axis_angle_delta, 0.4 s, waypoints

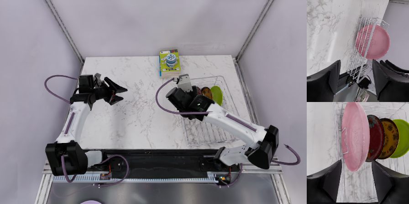R 269 -134 223, 80 -14 -58, 4 -96 28, 51. L 315 195 214, 58 -59 -56, 31 -47 83, 57. Camera -159 11 955, 49 3 -87, 0 -100 -3

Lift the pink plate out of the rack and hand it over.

right position: -0.1 -0.6 0.3; rotation: -0.53 -0.58 -0.62 2.5; gripper: 5.0
left position: -2.0 -0.9 0.5; rotation: -0.82 0.57 0.10 13.1; gripper: 5.6
